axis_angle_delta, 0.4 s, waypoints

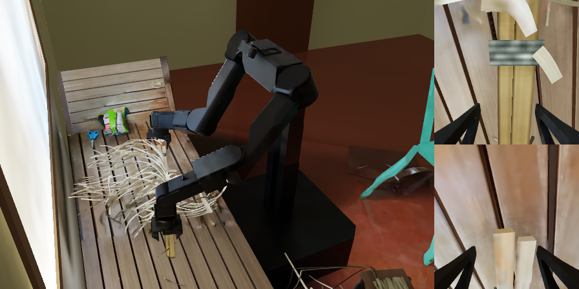R 476 -394 29, 2 -1 -100, -97 25 -2, 72. L 643 238 74, -3 -15 -99, -97 25 -1, 63. Base. Camera 913 1284 1216, -34 -75 -56, -91 41 0

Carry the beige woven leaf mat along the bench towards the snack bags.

right position: -0.5 0.0 -0.5; rotation: 0.58 0.46 -0.68 0.9; gripper: 7.2
left position: -0.1 0.0 -0.2; rotation: 0.34 0.91 0.23 0.1; gripper: 6.3
base: 0.0 0.0 0.0
